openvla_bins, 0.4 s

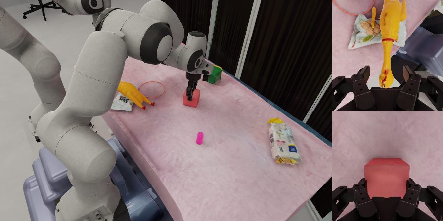R 132 -84 1209, 1 72 70, -35 66 -67, 61. L -298 -255 1176, -1 92 40, -16 40 -90, 62. Camera 843, 0 -71 -70

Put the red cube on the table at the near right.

128 116 115 128 128 128 63 128 128 128 128 128 128 185
